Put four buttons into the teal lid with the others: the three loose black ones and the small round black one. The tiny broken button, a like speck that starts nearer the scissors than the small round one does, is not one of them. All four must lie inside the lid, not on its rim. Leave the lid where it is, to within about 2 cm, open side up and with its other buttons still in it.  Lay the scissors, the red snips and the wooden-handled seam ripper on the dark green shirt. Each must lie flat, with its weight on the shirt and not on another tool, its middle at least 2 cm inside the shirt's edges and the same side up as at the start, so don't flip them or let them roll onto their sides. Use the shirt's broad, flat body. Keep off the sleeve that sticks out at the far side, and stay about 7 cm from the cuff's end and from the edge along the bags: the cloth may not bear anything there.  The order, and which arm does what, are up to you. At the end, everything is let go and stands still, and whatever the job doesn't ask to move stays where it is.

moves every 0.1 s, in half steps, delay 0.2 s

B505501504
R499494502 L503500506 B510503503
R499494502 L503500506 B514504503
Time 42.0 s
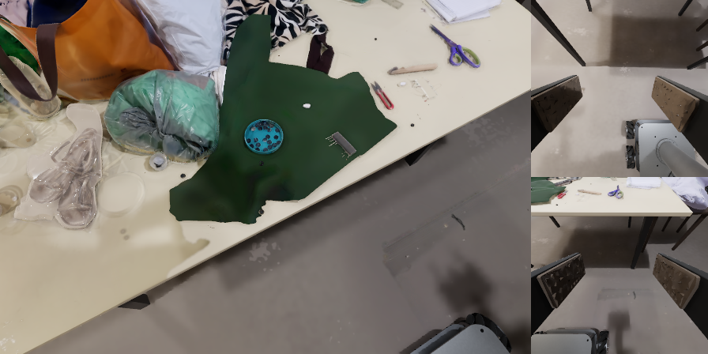C565 R719662326461559570588500548078e790643195 L530664217473582551587499549078e579658114 E500534

L503500504 B517505503
B518505503
B518506504
B518506504
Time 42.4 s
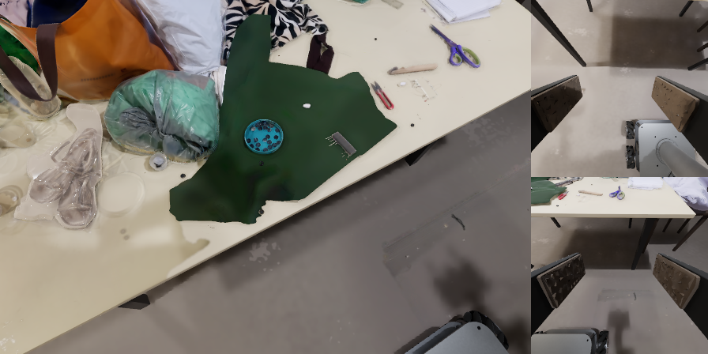C565 R716662328460559570587500549078e788643198 L527664219473582551587499549078e577658115 E500534

B518506504
B518506503
B518506503
B518506503
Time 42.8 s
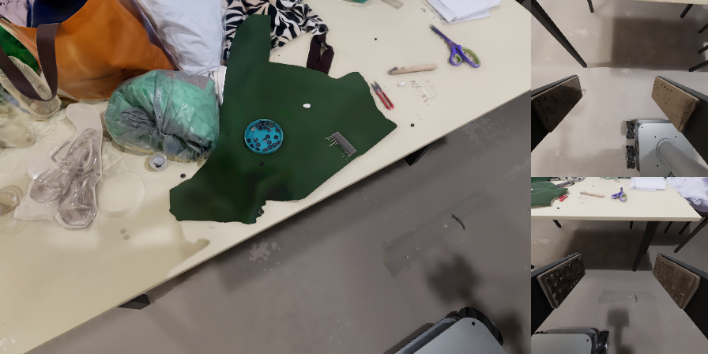C565 R711661332460559570587500550078e784643203 L523664221472582551587499550078e574658118 E500534

B518505503
B518505503
B518505504
B518506504
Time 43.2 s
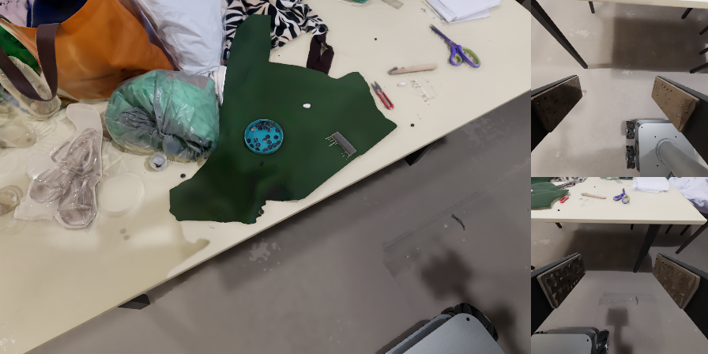C565 R706661336459559570587500550078e780643207 L519664224472582550586499550078e570658122 E500534

B518506504
B518506503
B518506503
B518506503
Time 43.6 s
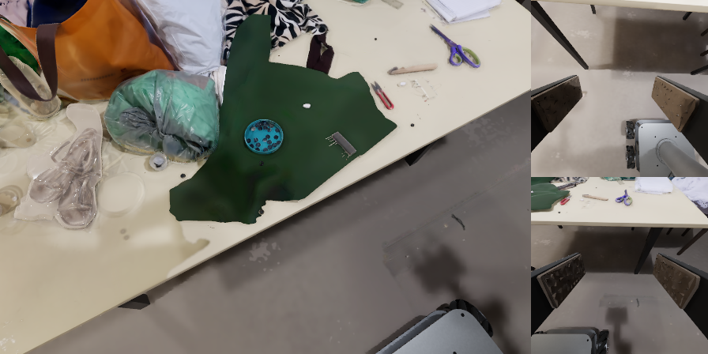C565 R702661340459559569586500551078e777643211 L515664226472582550586499551078e567658124 E500534

B518506504
B518506504
B518505503
B518505503
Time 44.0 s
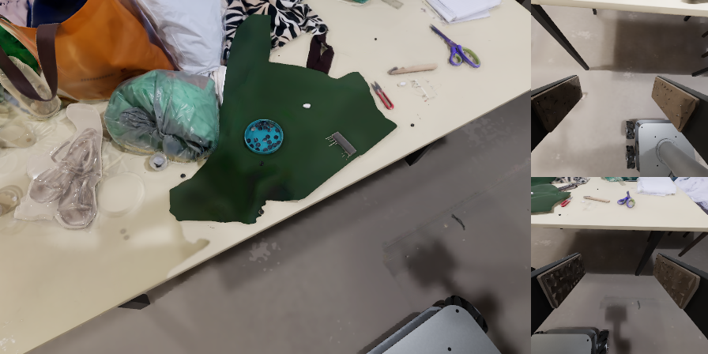C565 R697661343459559569586500551078e773643215 L511664229471582550586499551078e564658127 E500534

B518505503
B518506504
B518506504
B518506504
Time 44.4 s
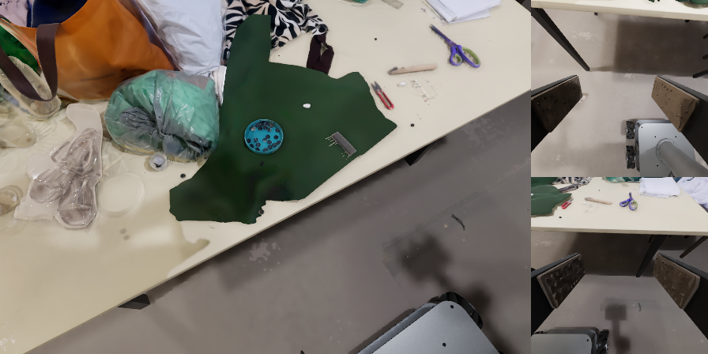C565 R693661347458559569586500552078e769643219 L508664231471582550585499552078e561658130 E500534

B518506503
B518506503
B518506503
B518505503
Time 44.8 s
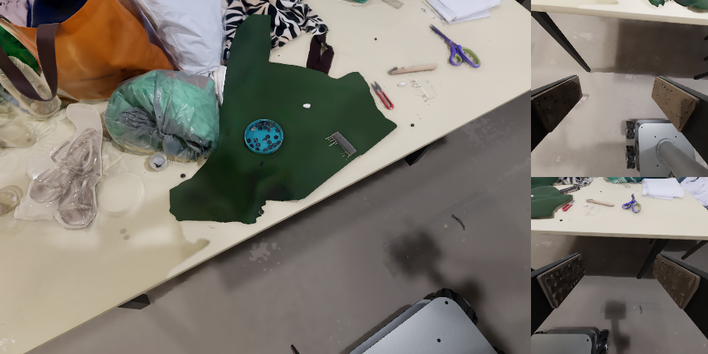C565 R688661351458559568585500552078e765643224 L504664234471582550585499553078e557658132 E500534

B518505504
B518505504
B518506504
B518506504
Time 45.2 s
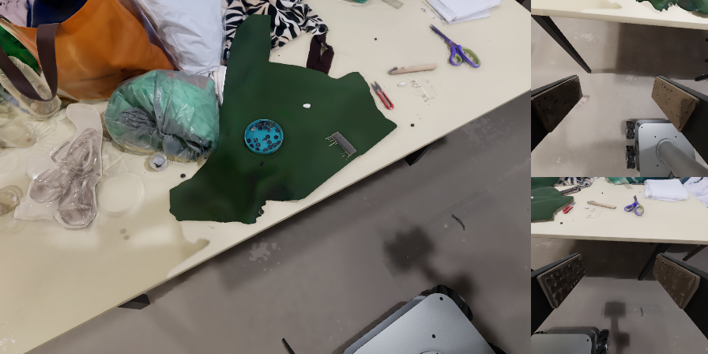C565 R683661354457559568585500553078e761643228 L500664236470582550585499553078e554658135 E500534

B518506503
B518506503
B518506503
B518506503
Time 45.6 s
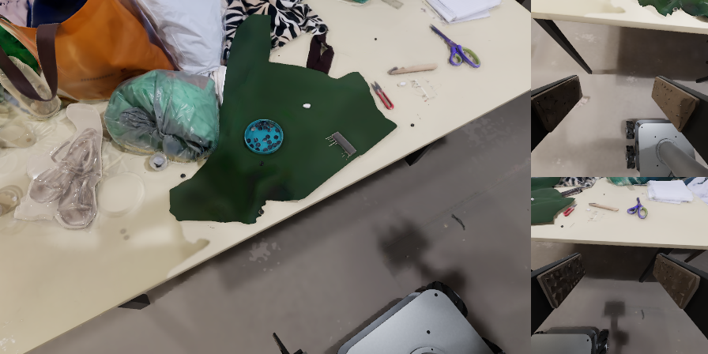C565 R678661358457559568584500554078e757643232 L495664239470582549584499554078e550658138 E500534

B518506504
B518505504
B518505504
B518505503
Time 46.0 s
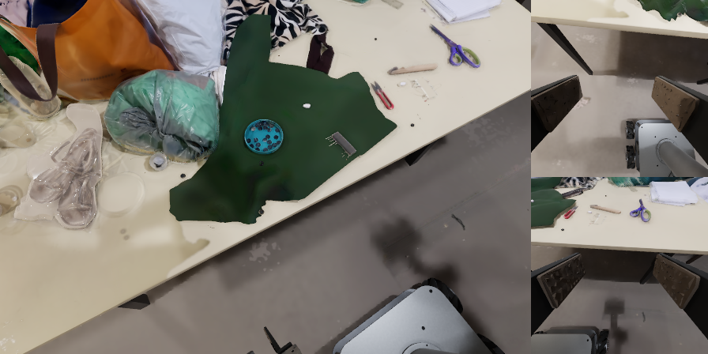C565 R673661361456559568584500554078e753643236 L492664241470582549584499554078e547658141 E500534

B518506503
B518506503
B518506504
B518506504
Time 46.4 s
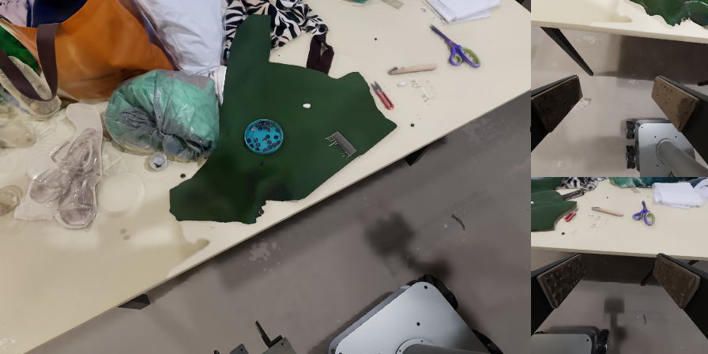C565 R668661365456559567584500555078e749643240 L487664243469582549584499555078e544658144 E500534

B518506504
B518506503
B518505503
B518505503
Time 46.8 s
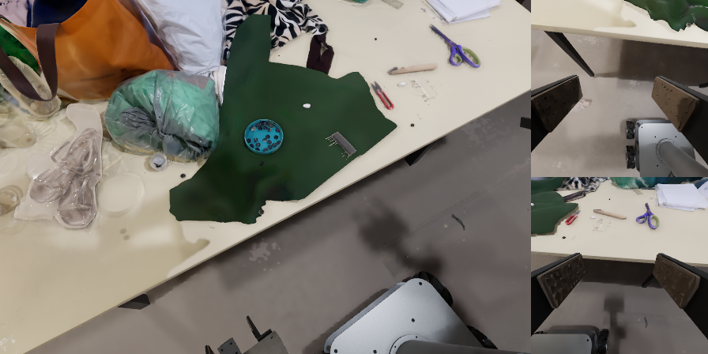C565 R664661368455559567583500555078e745643244 L483664245469582549583499555078e541658146 E500534

B518505504
B518506504
B518506504
B518506503
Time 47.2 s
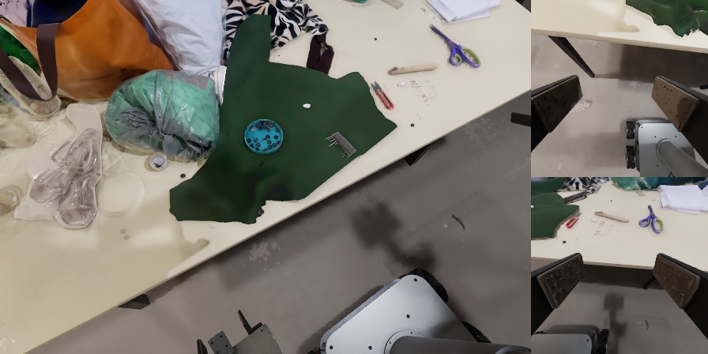C565 R659661372455559567583500556078e741643248 L480664248469582549583499556078e537658149 E500534

B518506503
B518506503
B518506504
B518505504
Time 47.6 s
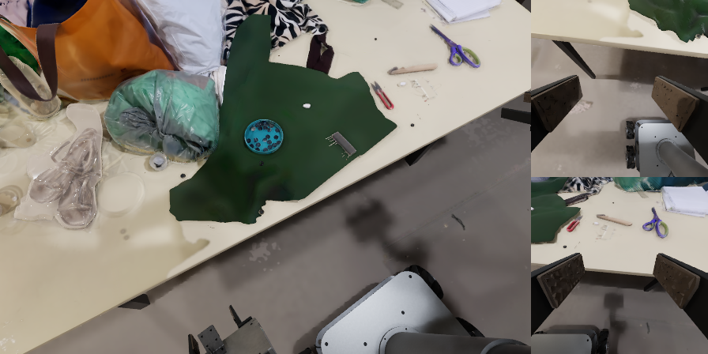C565 R653661376454559566583500556078e737643252 L475664250468582548583499556078e533658151 E500534

B518505503
B518505503
B518506503
B518506504
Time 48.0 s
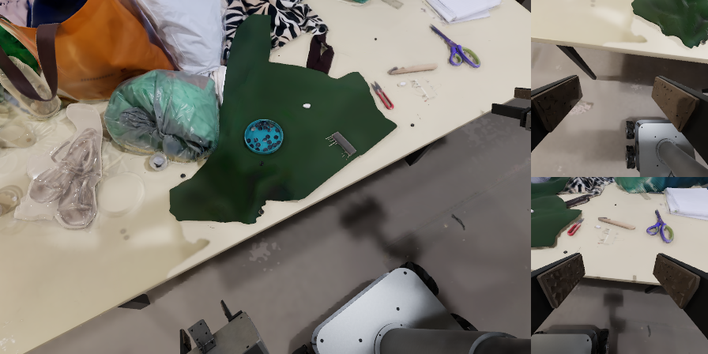C565 R649661379454559566582500557078e733643256 L471664252468582548582499557078e530658154 E500534

B518506504
B518506504
B518506503
B518506503
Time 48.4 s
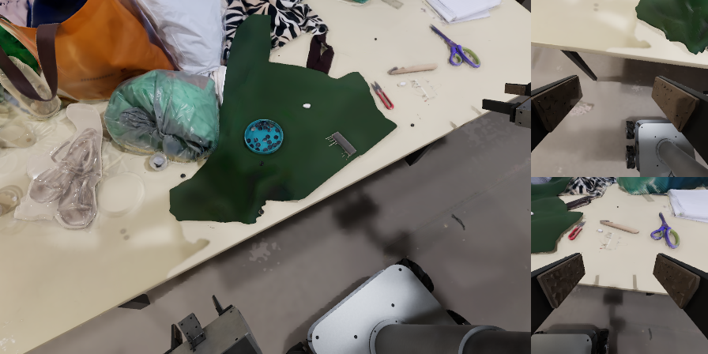C565 R644661382454559566582500557078e729643260 L467664254468582548582499558078e527658156 E500534

B519505503
B519505503
B518505504
B518506504
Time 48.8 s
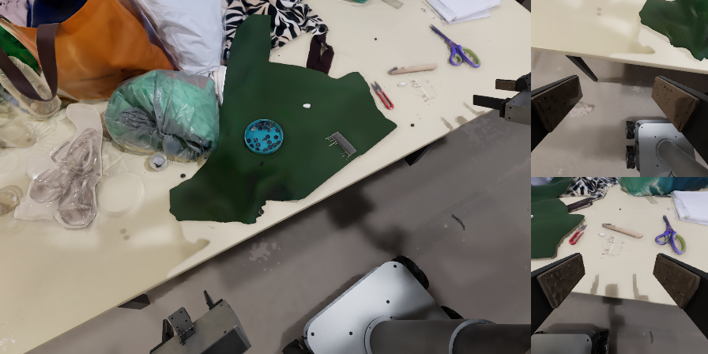C565 R638661386453559565582500558078e724643264 L462664257467582548581499558078e523658159 E500534

B518506504
B518506503
B518506503
B518505503
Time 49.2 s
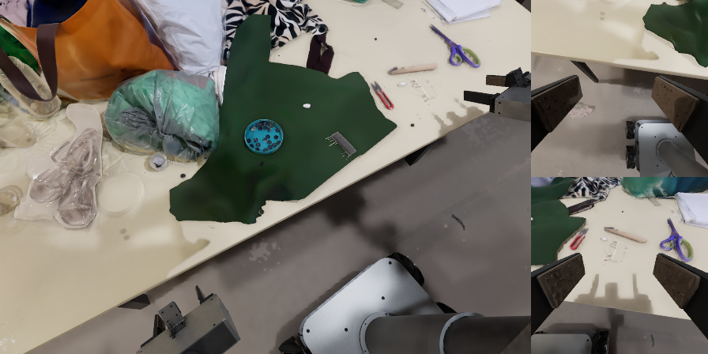C565 R634661389453559565581500558078e720643267 L459664258467582547581499559078e520658161 E500534

B518505503
B518505504
B518506504
B518506504
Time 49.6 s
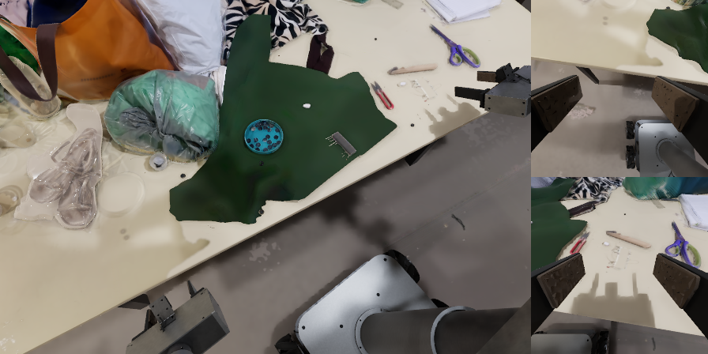C565 R628661392452559565581500559078e716643272 L454664261467582547581499559078e516658164 E500534

B518506503
B518506503
B518506503
B518506503
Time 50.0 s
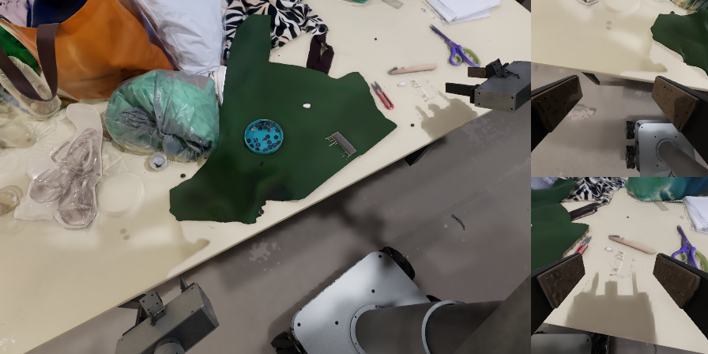C565 R624661395452559565580500560078e712643275 L450664263466582547580499560078e513658166 E500534

B513504503
B509502502
hold
hold
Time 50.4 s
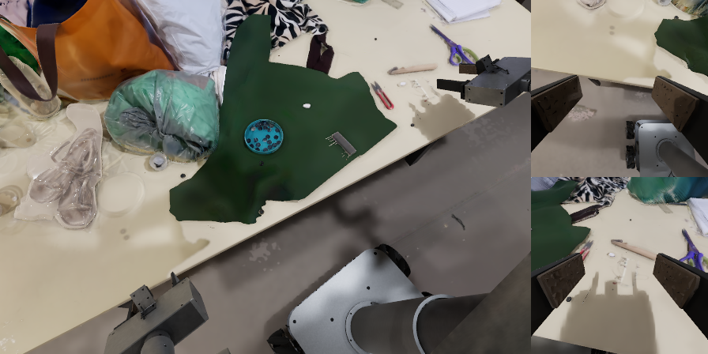C565 R619661398451559564580500560078e708643278 L447664264466582547580499560078e510658168 E500534

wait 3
R503504502e501502506
R507512510496498495500e499512524
R512520521490496490500e496528555
R515520534488496486500e491538578
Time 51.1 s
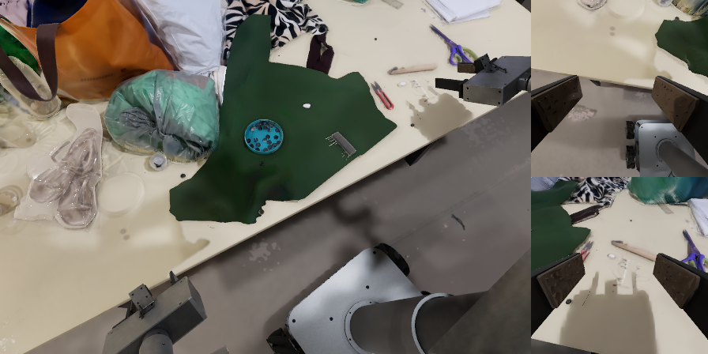C565 R619662399452560564580500560078e707644281 L446664265466582547580499560078e509658169 E500534

R519516542486496485500e487540593
R522508547485496486500e482538604
R524498548485496486500e477534608
R522488547484496488500e471528611
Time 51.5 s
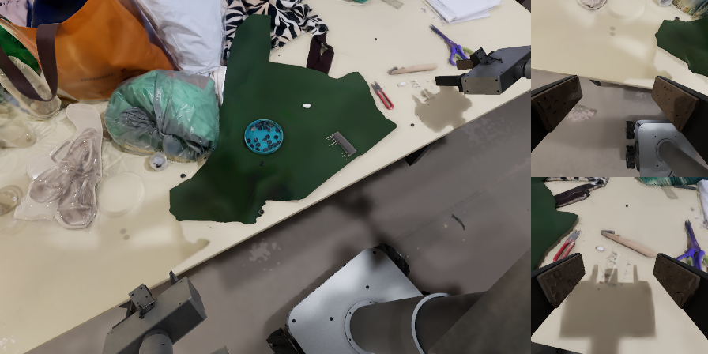C565 R623666406457571556578498562078e705650296 L446664265466582547580499560078e509658169 E500534

R519478542486498492500e469520604
R515474534489498494500e471512588
R510476523491498496500e477506568
R506484515495500496500e485502544
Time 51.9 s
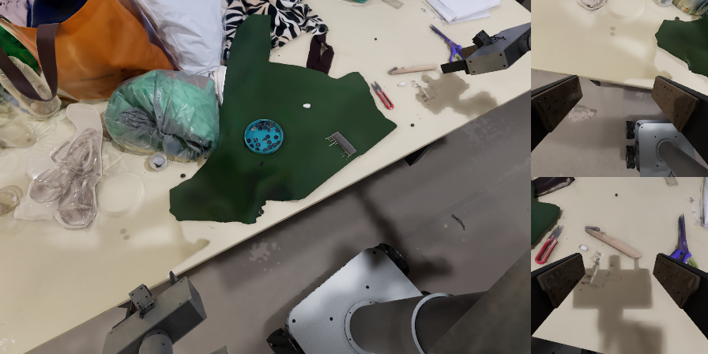C565 R629664415462580546577499564078e700656318 L446664265466582547580499560078e509658169 E500534

R501492506e492500517
hold
hold
hold
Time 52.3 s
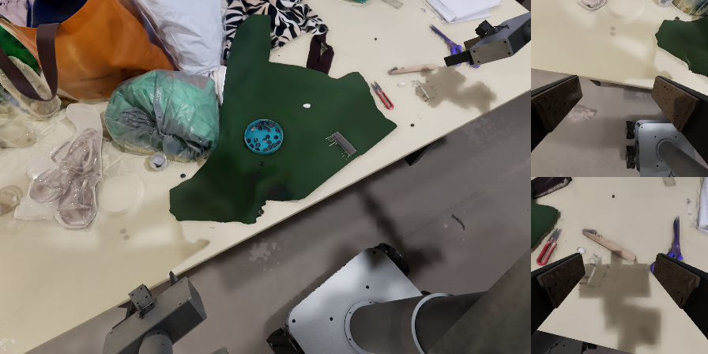C565 R629662417463582544576499565078e697656326 L446664265466582547580499560078e509658169 E500534

hold
R504506508498500499500e498500509
R514520528494502495500e493500530
R526538552486508489500e483498555
R534548571482512484500e473494580
R540548583477514480500e465488596
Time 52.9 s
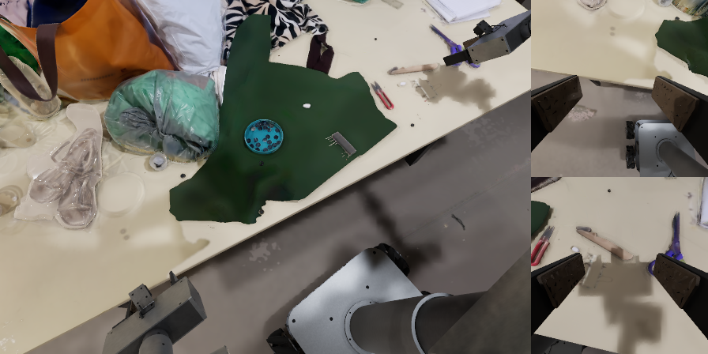C565 R632666422468586540578500563078e695656332 L446664265466582547580499560078e509658169 E500534

R543544585473516480500e459480607
R543534582472516481500e454472611
R539522572469516482500e452464607
R534508561470516483500e453456602
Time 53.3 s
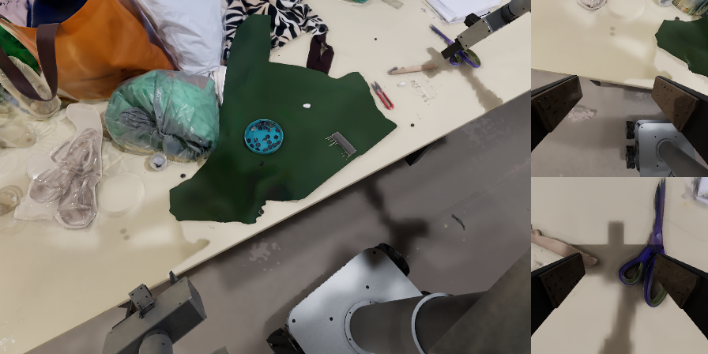C565 R642677439485596525585499553078e687652352 L446664265466582547580499560078e509658169 E500534

R527496548474514485500e458454589
R519490534476512489500e463456575
R512486524480508493500e471464556
R506488512488504496500e483476532
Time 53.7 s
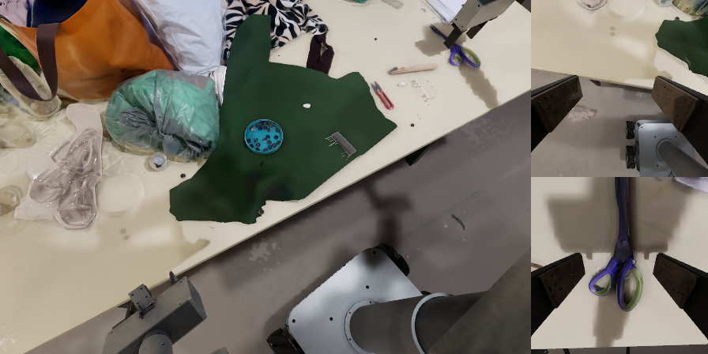C565 R648678449497600507589499545078e680646368 L446664265466582547580499560078e509658169 E500534

R502494504e493490512
hold
hold
hold
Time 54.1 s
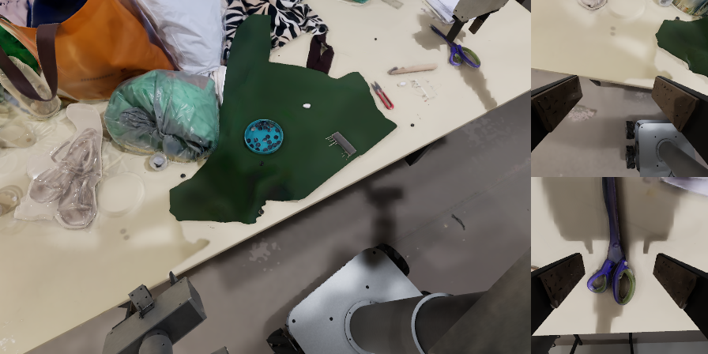C565 R649677451500600500591500542078e676641375 L446664265466582547580499560078e509658169 E500534

hold
R498512499500502500494
R498522496501502498494
R498528493501502498489
R498528493500502500489
R498526493500502500494
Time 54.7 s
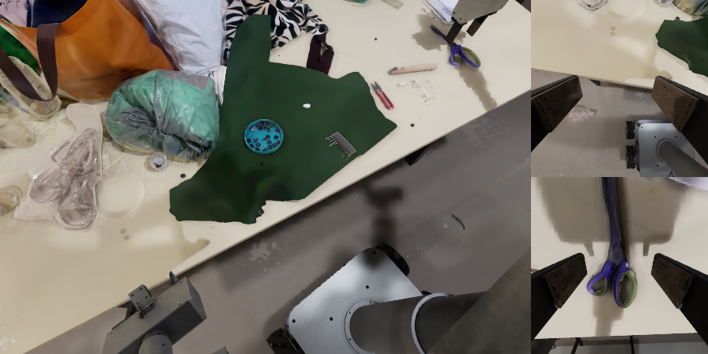C565 R649680450500600500591500541068e676642373 L446664265466582547580499560078e509658169 E500534

R498524496
R500522497
R500514500
R500510500
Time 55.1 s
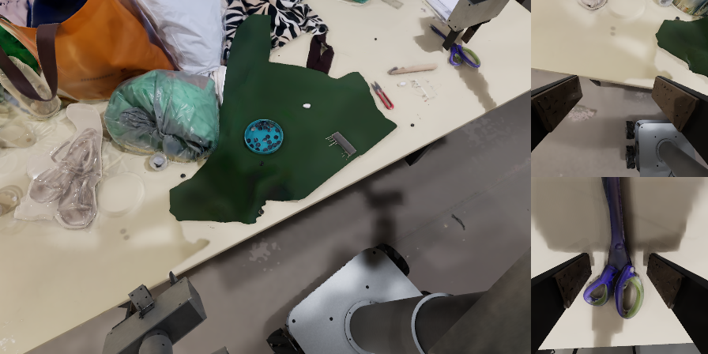C565 R648684450500600501591499541063e676644371 L446664265466582547580499560078e509658169 E500534

R500512500
R500508500500500500494
R501502498500500500494
R500500500500500500489
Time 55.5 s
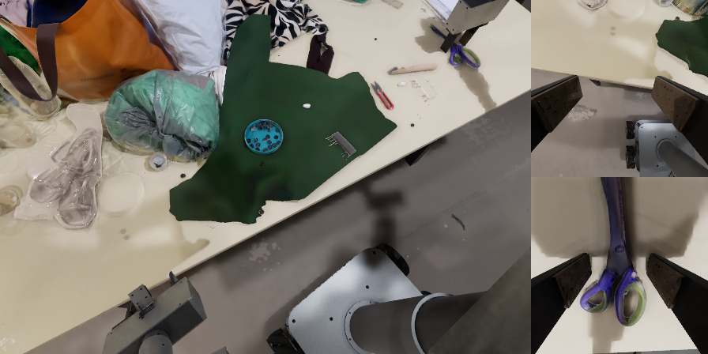C565 R648686450500600501591499540059e676645370 L446664265466582547580499560078e509658169 E500534

R500500500500500500489
R500500500500500500489
R500500500500500500489
R500500500500500500489
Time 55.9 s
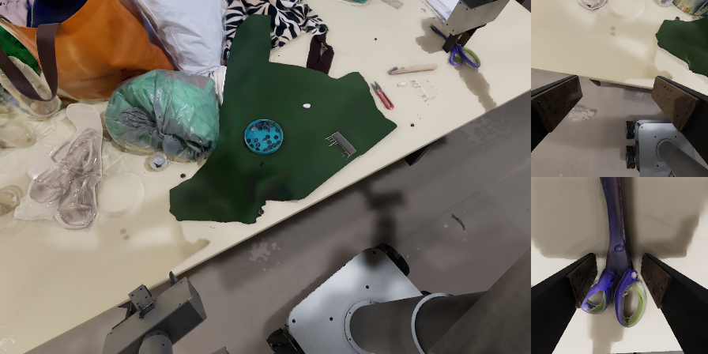C565 R648687450500600500591499540044e676645370 L446664265466582547580499560078e509658169 E500534

R500500500500500500489
R500500500500500500494
R500500500500500500494
R500488500500500500494
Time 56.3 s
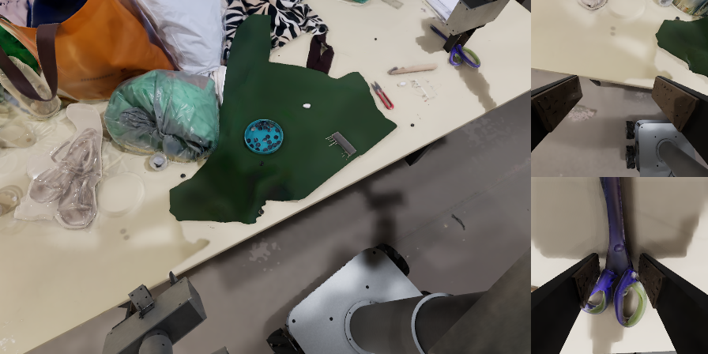C565 R648687450500600500591499540043e676645370 L446664265466582547580499560078e509658169 E500534

R500476500500500500504
R498472499
R500470500
R500470500
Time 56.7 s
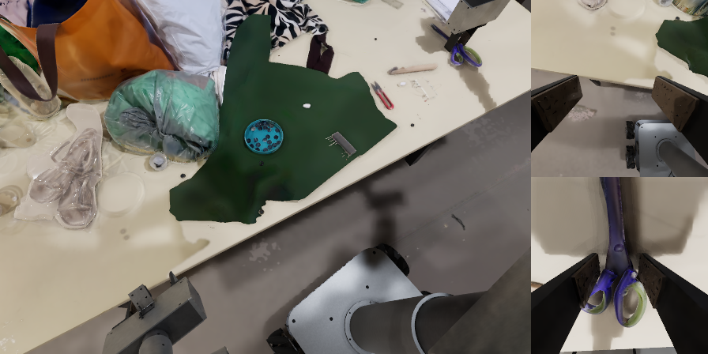C565 R648684449501600500591499541043e676644371 L446664265466582547580499560078e509658169 E500534

R500474500
R499486502
hold
hold
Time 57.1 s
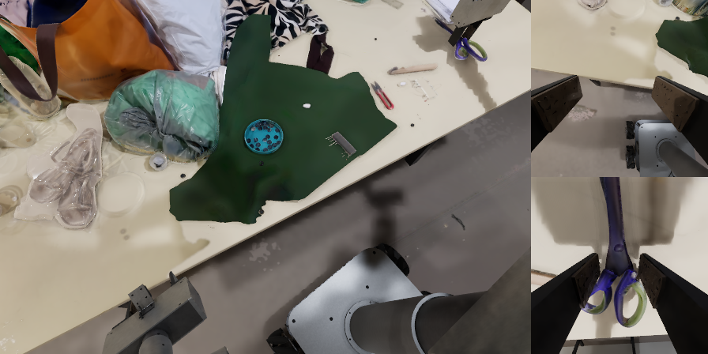C565 R649679449501600500591499541043e676643373 L446664265466582547580499560078e509658169 E500534

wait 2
R488500499500496500500e497500500
R455500496500486503500e488498503
R408496488501472506500e474498508
R367494477502460507500e462496511
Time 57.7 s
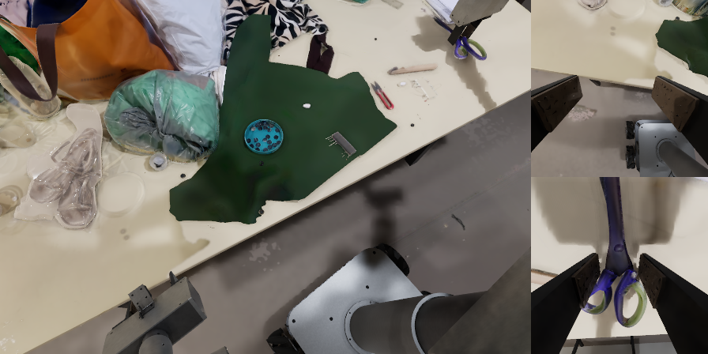C565 R646679449501600500591499542043e675643373 L446664265466582547580499560078e509658169 E500534

R335492463502448507500e452494514
R314488445502440507500e444490515
R303486426504434508500e438486516
R304486408505428506500e435482516
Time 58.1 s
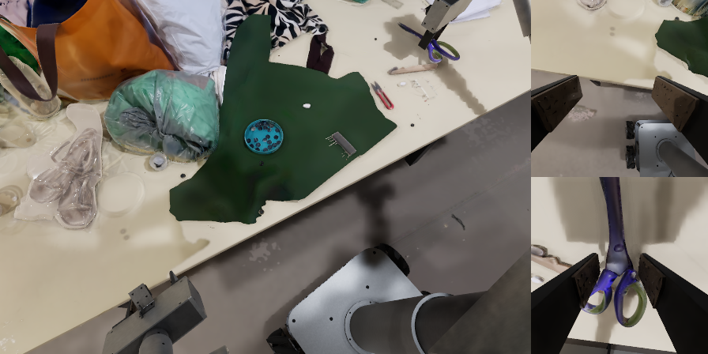C565 R613677442495600501568502573043e665641376 L446664265466582547580499560078e509658169 E500534

R316488392503426502500e432478517
R332490381502428501500e431474518
R353494376503432500500e434472515
R379500378505434496500e439470514
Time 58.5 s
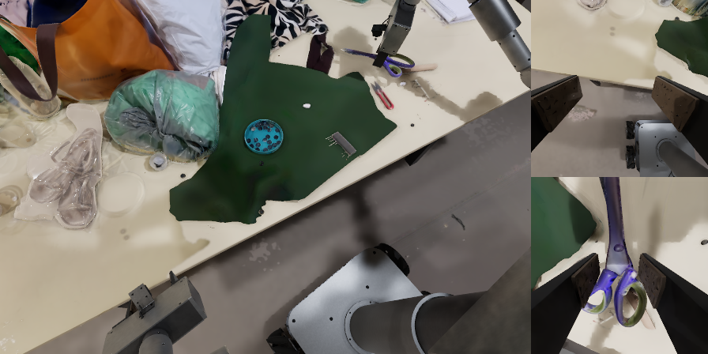C565 R574676420492600499521502598043e652637379 L446664265466582547580499560078e509658169 E500534

R404504385504440495500e443468512
R429508399503448492500e449470511
R448508416503456492500e456470509
R464508435502464494500e466474509
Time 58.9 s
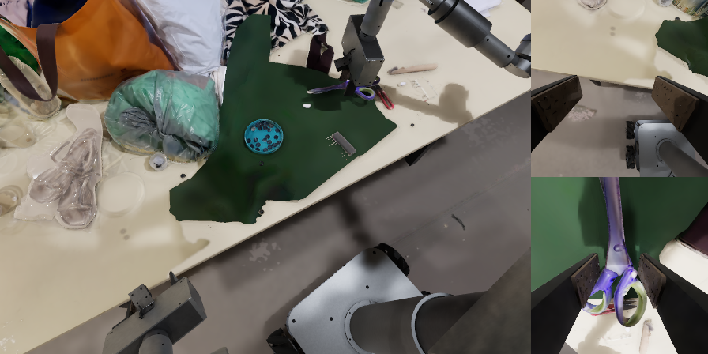C565 R553677396497600499478500597043e640631382 L446664265466582547580499560078e509658169 E500534

R477508455504474495500e475480506
R488504473502486497500e485488504
R494500491e493496500
hold
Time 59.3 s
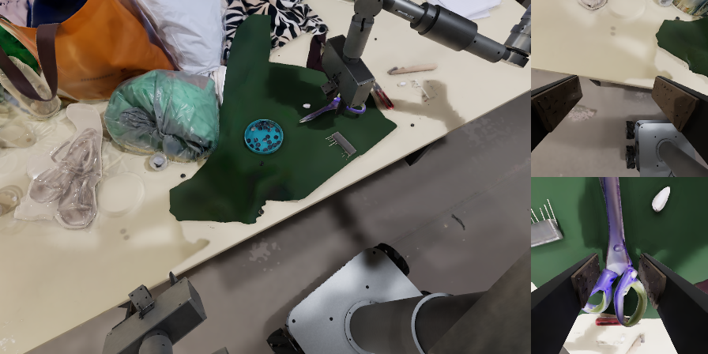C565 R548679386500600500460500592043e635627383 L446664264466582547580499560078e509658169 E500534

hold
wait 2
L502502504500504500500e496500502
L510508517496512499500e487504510
L520518533492522501500e475508523
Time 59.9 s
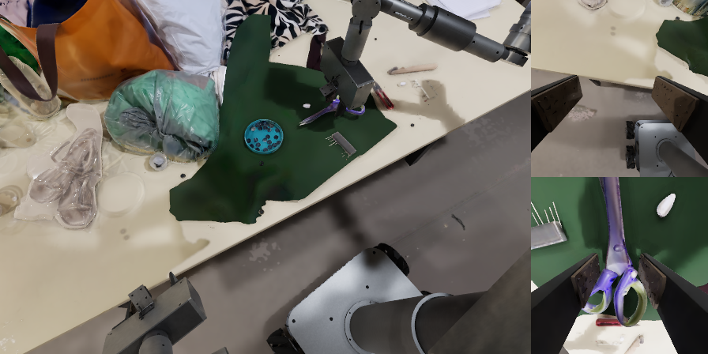C565 R547679385501600500458500591043e634627384 L446664265467582547580499560078e508658170 E500534

L528522549489534502500e465508533
L538528559486546502500e453510545
L542528567483554502500e446508554
L547528571483562502500e439506564
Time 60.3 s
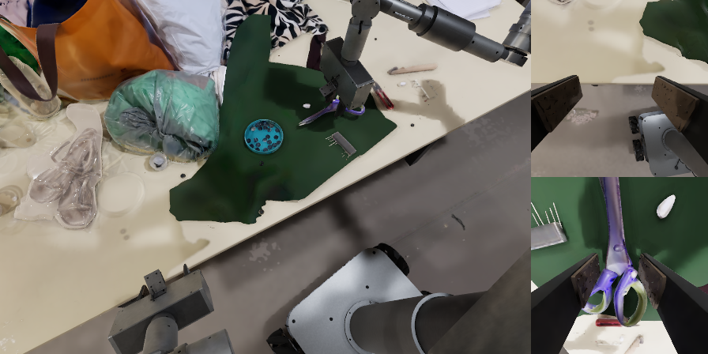C565 R547679385501600500458500591043e634627384 L451668272476585547590502543078e504659174 E500534

L547524574484568505500e434502570
L546520568484570505500e432496576
L544512564484572505500e429490584
L540502560484574505500e431484588
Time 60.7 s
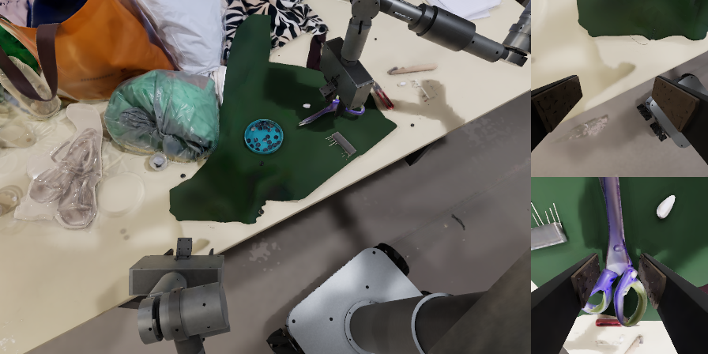C565 R547679385501600500458500591043e634627384 L462675286495591542600507495078e492660187 E500534

L534494554485576503500e432478589
L529486547488574503500e436472587
L524478541490570503500e443466582
L518472536492566501500e449462577
